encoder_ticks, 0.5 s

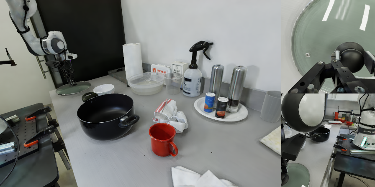R joints 38 33 8 -122 -11 154 38, 393 413 78, -1 1 -100, -26 96 1, 45. Camera 248 -681 409, 51 74 -44, 80 -60 -9
2475,2425,2134,661,1927,3801,2479,45

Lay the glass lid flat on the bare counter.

2489,2454,2121,676,1918,3817,2493,5
